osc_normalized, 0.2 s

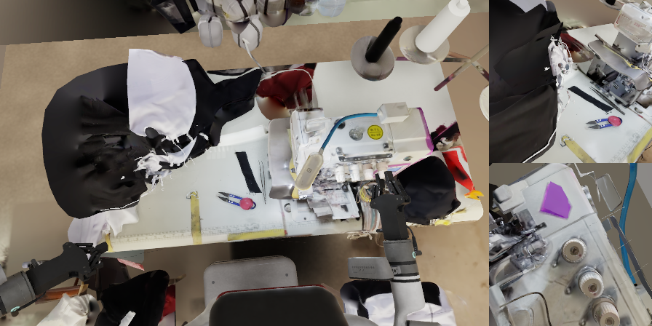R 288 -312 208, 100 -1 -1, 1 -43 90, 20. L 188 312 216, 40 -69 -60, -68 -66 30, 0. Camera 179 14 874, 25 -2 -97, -8 -100 0

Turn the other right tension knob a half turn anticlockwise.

[-0.005, 0.002, 0.003, 0.001, -0.015, 0.002, -0.01, 0.000, 0.000, 0.000, 0.000, 0.000, 0.000, 1.00]
